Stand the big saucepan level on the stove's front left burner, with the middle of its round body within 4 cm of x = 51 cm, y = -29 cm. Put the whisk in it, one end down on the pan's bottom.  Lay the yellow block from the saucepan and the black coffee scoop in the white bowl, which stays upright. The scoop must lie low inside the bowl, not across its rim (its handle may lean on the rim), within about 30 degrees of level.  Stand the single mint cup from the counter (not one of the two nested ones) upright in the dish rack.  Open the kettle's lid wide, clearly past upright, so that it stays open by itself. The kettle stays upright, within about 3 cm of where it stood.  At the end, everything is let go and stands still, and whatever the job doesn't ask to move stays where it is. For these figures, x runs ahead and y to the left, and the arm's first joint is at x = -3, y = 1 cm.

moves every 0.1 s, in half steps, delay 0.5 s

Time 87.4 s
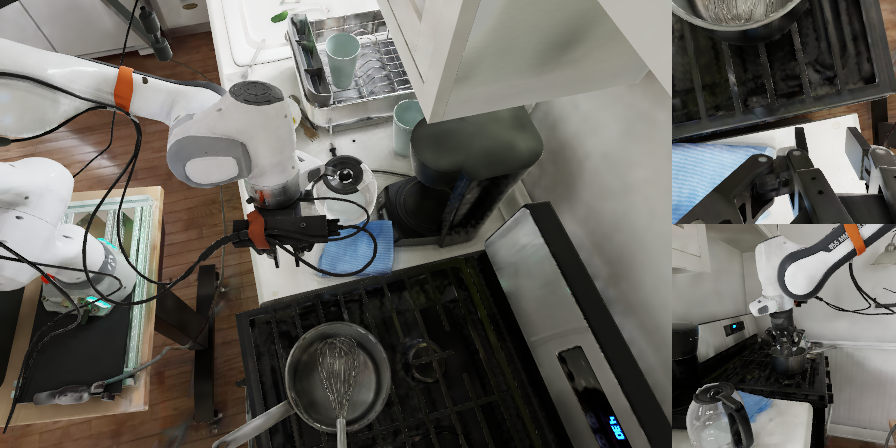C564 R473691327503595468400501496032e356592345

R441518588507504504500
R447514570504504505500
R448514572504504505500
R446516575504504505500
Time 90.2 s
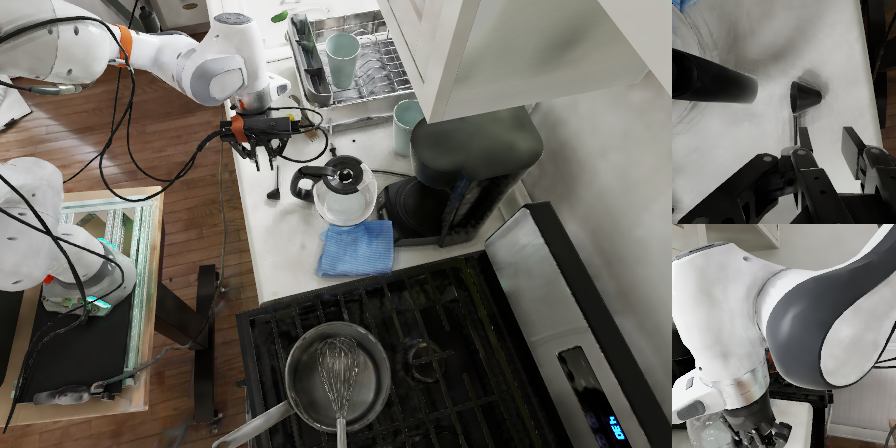C564 R456717398502597474400501495029e370595353

R509514524
R509514524
R506512520
R504508517
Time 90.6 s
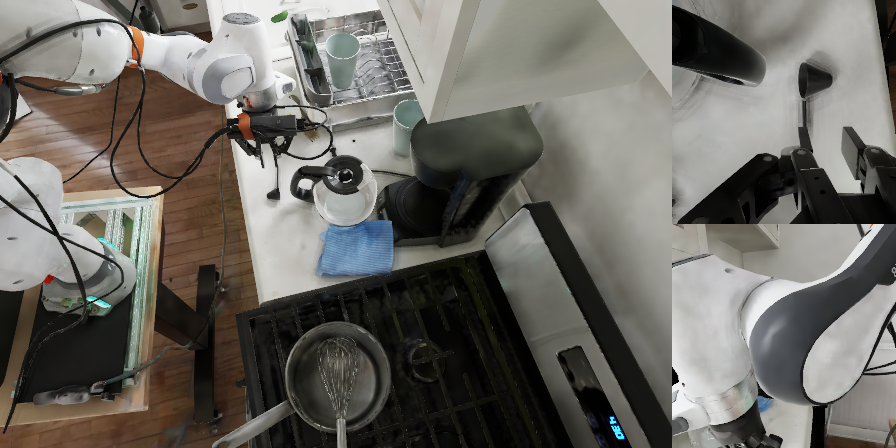C564 R458720401502597474400501495029e376596354

R503506511
R502502508
R500502507
R499500506
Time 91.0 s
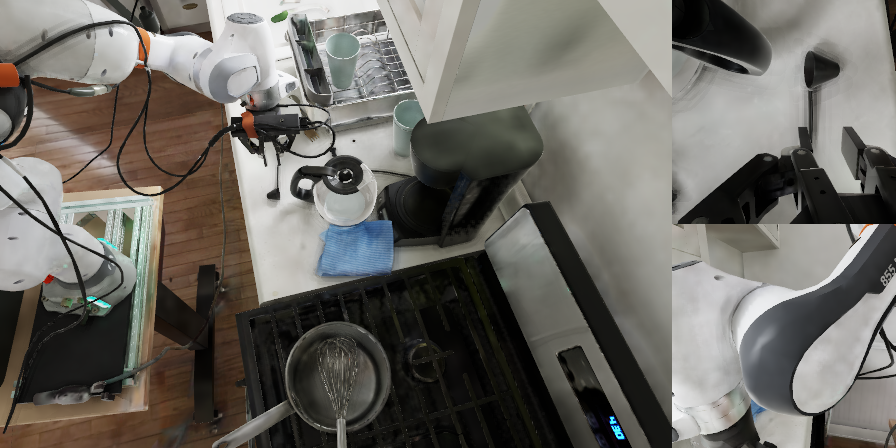C564 R459722404502597474400501495029e379597354

R498500503
hold
hold
R501500494
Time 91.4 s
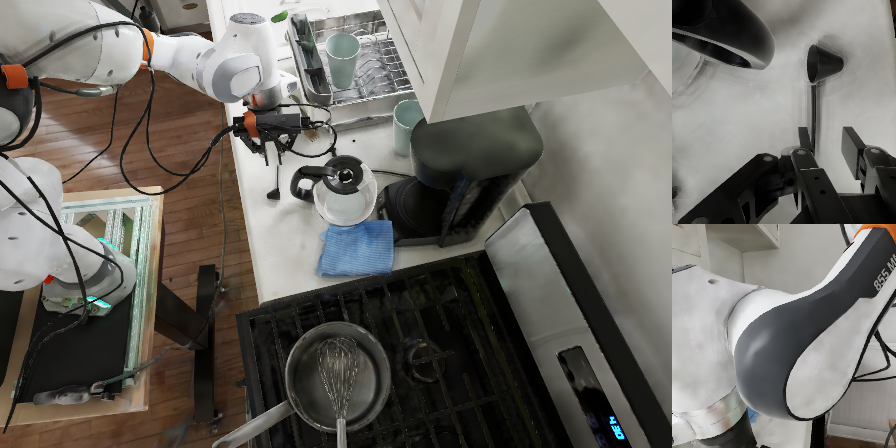C564 R460722405502597475400500495029e380597355

R500500496
hold
hold
R497498498
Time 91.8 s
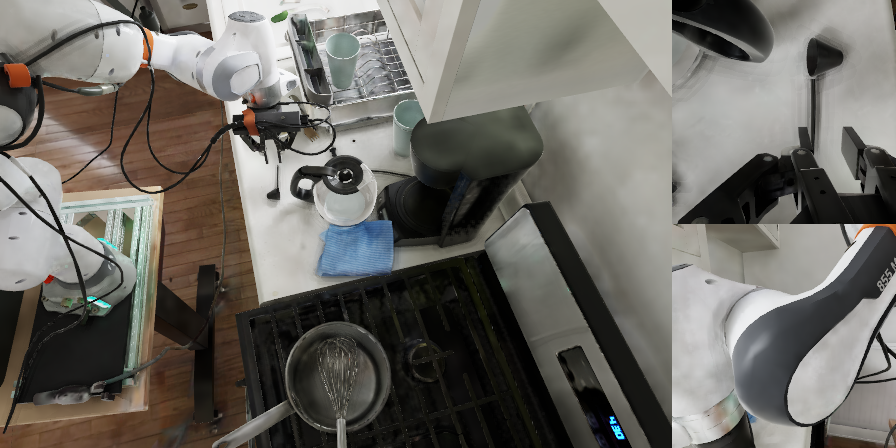C564 R460722406502597475400501495029e380598355

hold
hold
hold
R500512496
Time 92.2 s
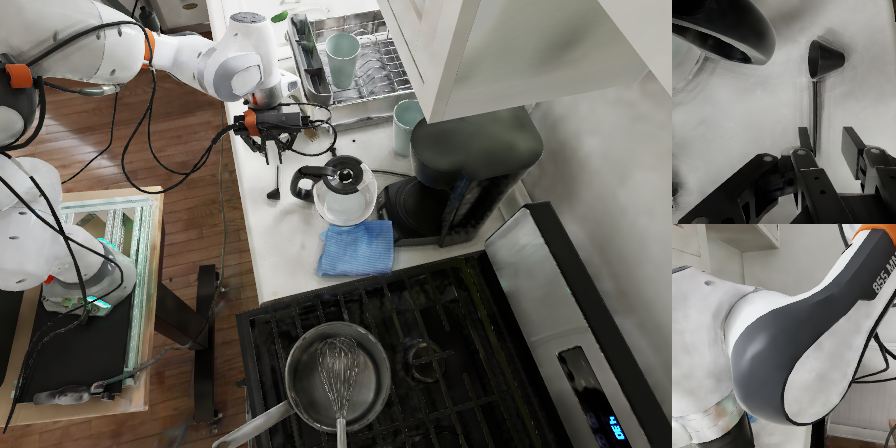C564 R460723405502597474400500496029e381598355

R500526493502498501500
R500548486
R499566483502496501500
R501570484
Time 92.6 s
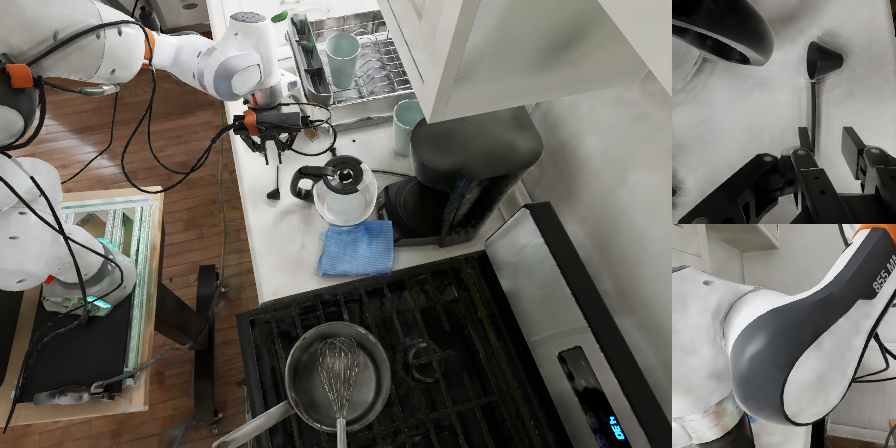C564 R460722405501596474400500496029e381598355

R500568488
R500556493506498499500
R499546494507498497500
R498530499505498496500
R497518501505500496500
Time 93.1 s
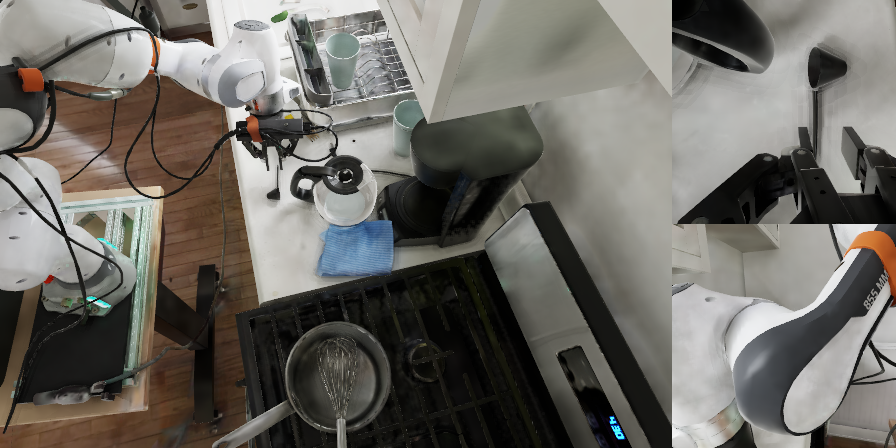C564 R460729402500596472400498495029e384599355

R498510503505500496500
R498506503505500496500
R500506504505498496471
R498506503507498497471
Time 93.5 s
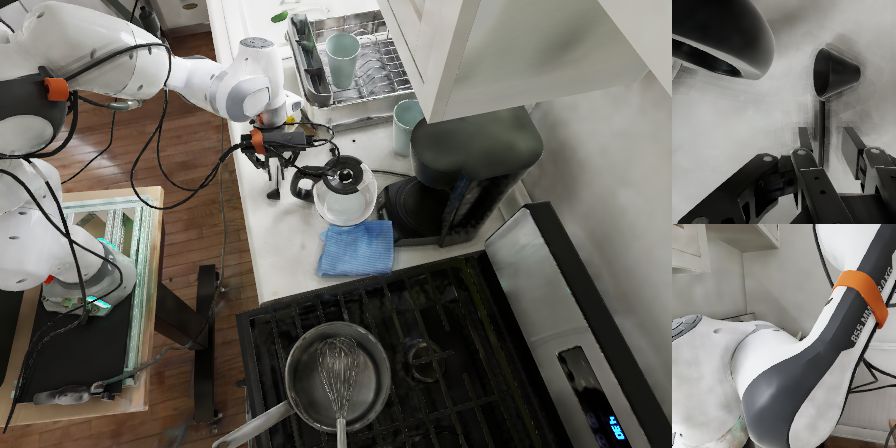C564 R460735401499596472400498494029e388601355

R497506501505498496475
R497502498504500498485
R498498496501500498495
R496498495
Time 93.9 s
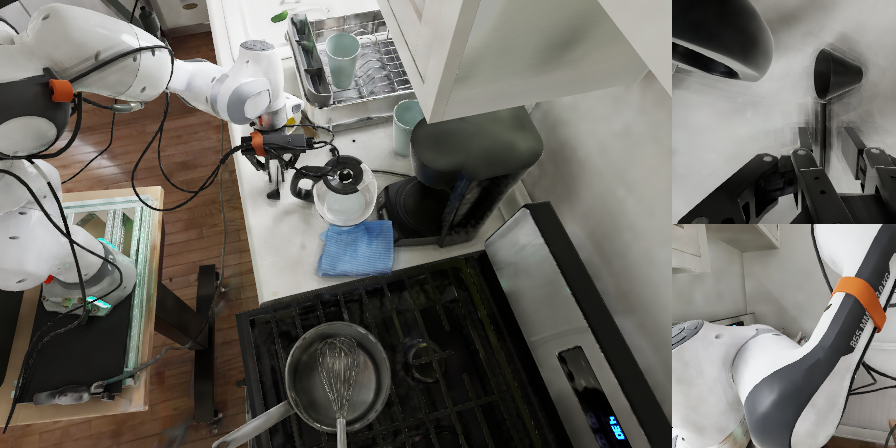C564 R460736401500596472400498494025e389601355

R498498496
R498498496
hold
hold
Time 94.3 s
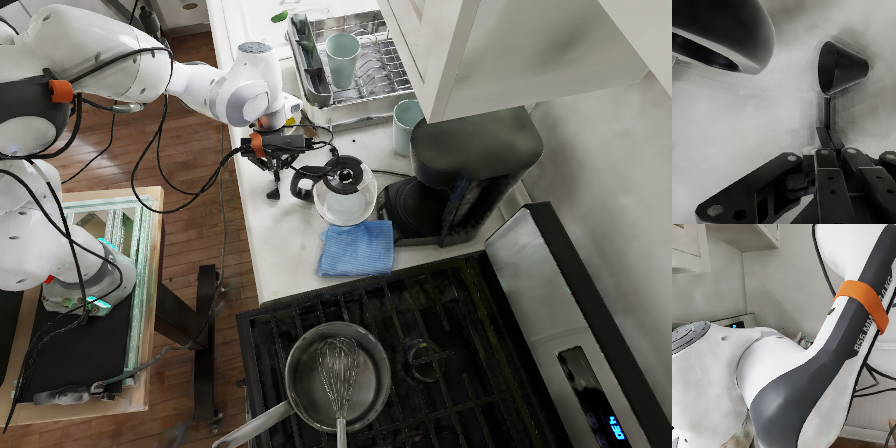C564 R460737402501597474400500493003e389601355

hold
hold
R502486501
R502472501
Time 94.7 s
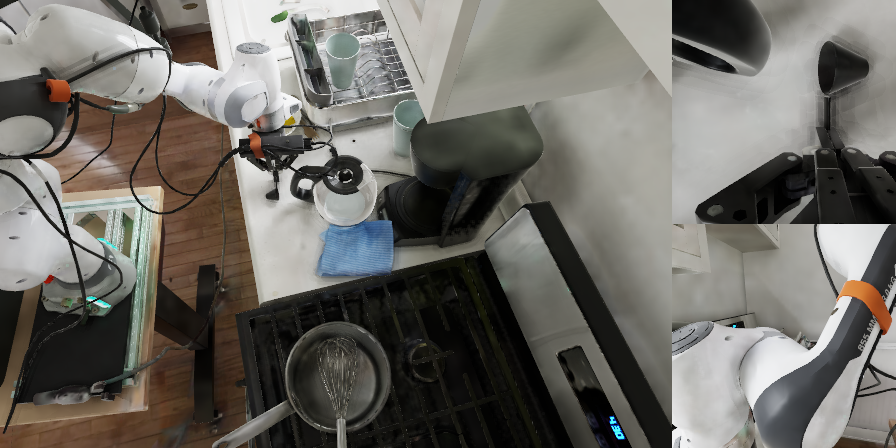C564 R460737401501597474400500493003e388601355

R501452503
R496434502
R493434500
R491440499499496506497
R490460501499496506497
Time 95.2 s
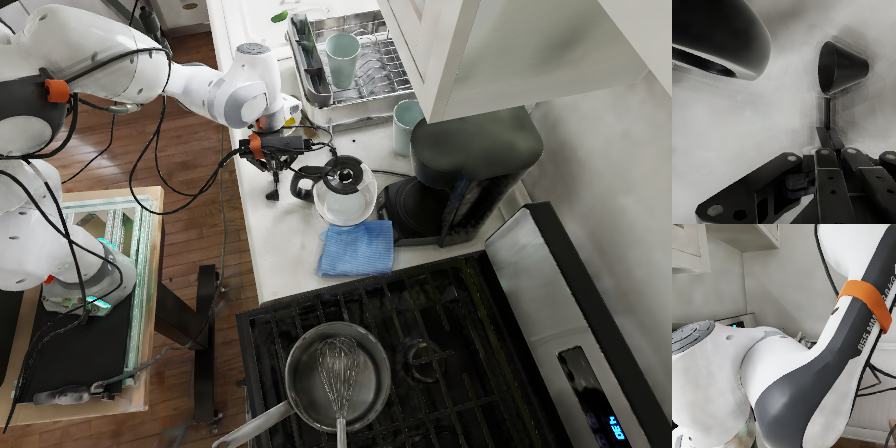C564 R460736401502597474400500494003e387600355

R490478501497496508497
R488490500497496508497
R487496502499496509497
R489496503499496509497
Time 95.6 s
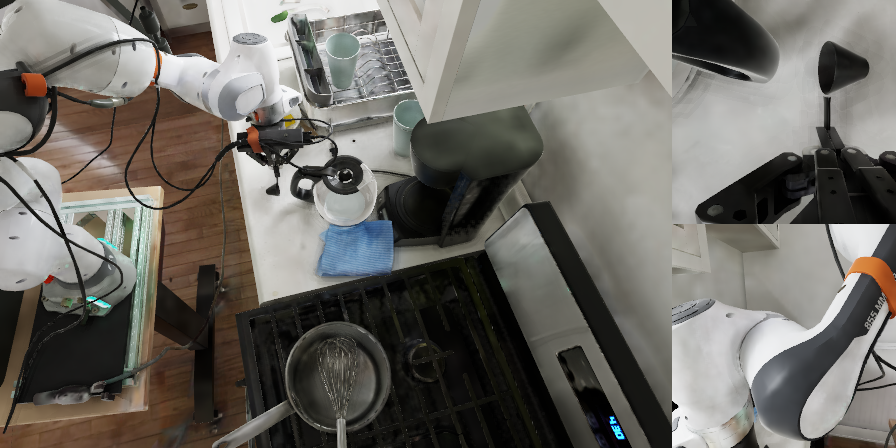C564 R461728401504597475400503495003e383598354

R489496503499496509497
R492496502499498506497
R498494503
R502494504
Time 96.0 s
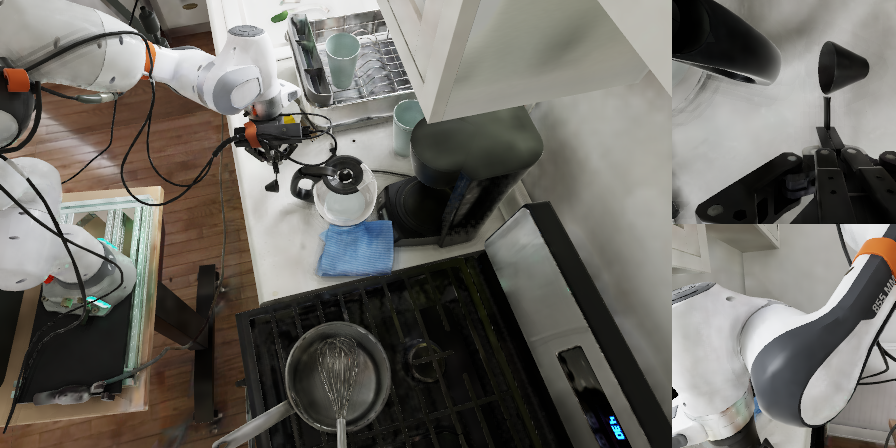C564 R461726401504597475400503495003e380597354

R505496503
R503498502
hold
hold
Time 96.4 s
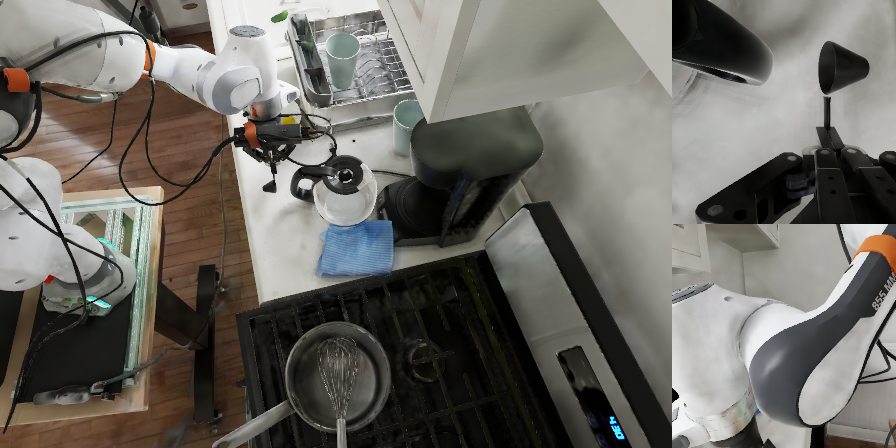C564 R459726401502597474400500494003e380597354

hold
hold
hold
hold
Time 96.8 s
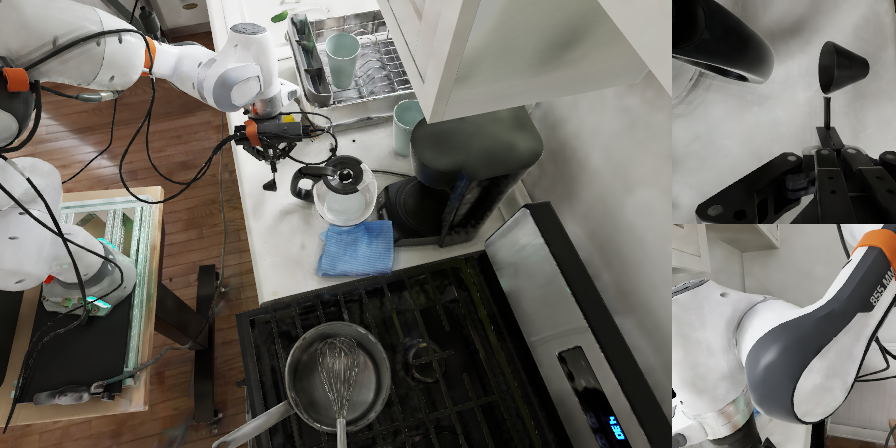C564 R460725401501597474400500494003e380597354

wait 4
R497496505502504501497
R493488507504510500497
R488478511510522499497
R485470512513532498497
R484460511514542497497
R482454510515548495497
R479452511516550493497
R478454510517552492497
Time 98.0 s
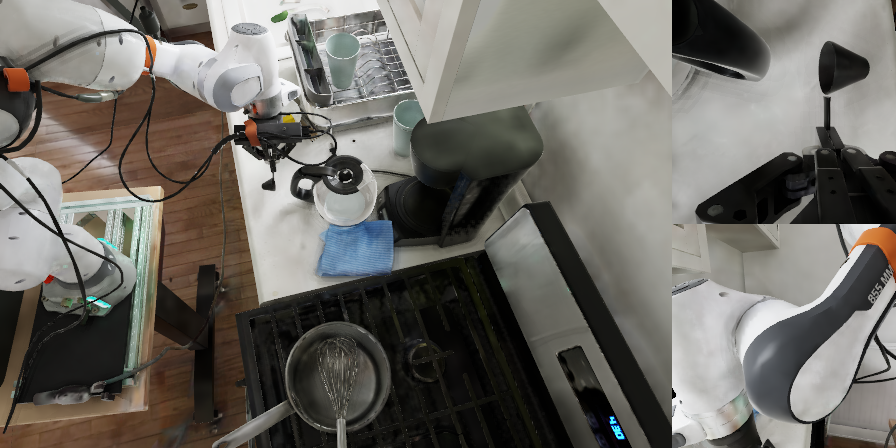C564 R459725402499597477400498497003e380597354

R474456507516552489497
R475460506516554489497
R479462508516554486497
R484466511515554483497
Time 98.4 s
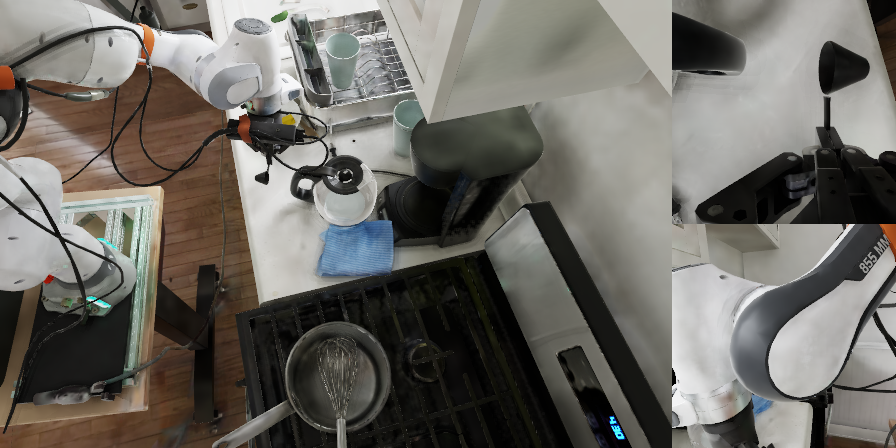C564 R457720406494599487402497518003e376596353

R488470516514554481497
R487472520515554479497
R489478526515554479497
R491482530514554478497
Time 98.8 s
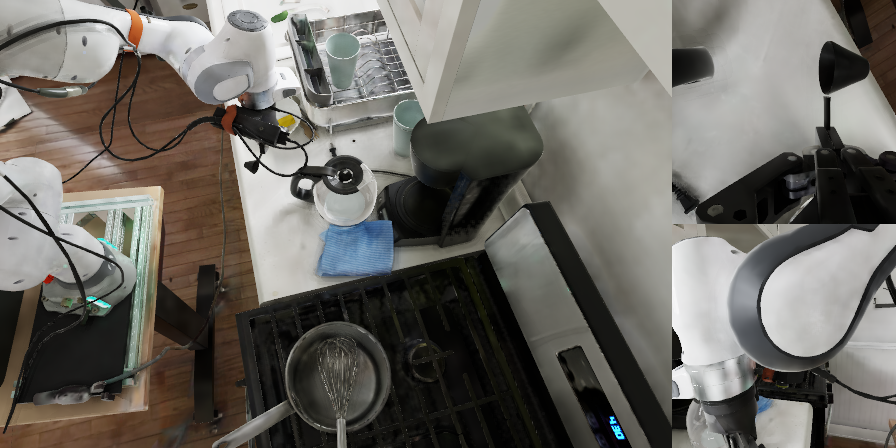C564 R453714410493600497409495542003e369594353

R495488530514554478497
R499494532514556478497
R503500533512556477497
R506504532512554477497
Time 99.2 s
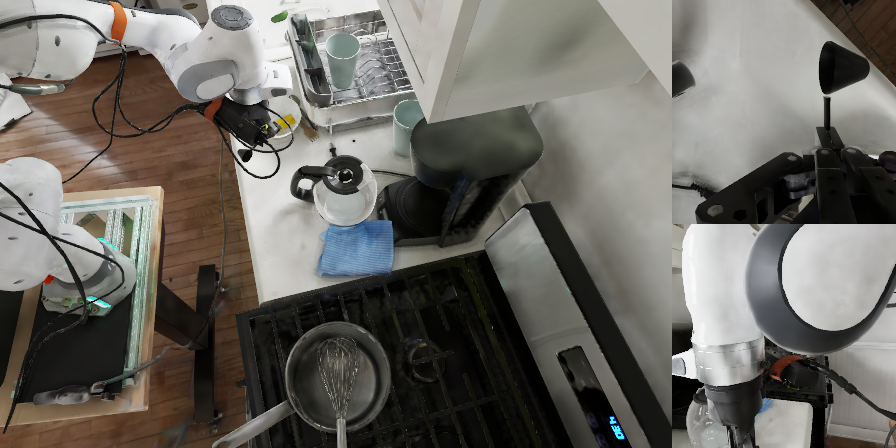C564 R452710415499600506422496563003e363593352

R512508533510552476497
R518510532509550475497
R526518545505536480497
R533526561503522488497
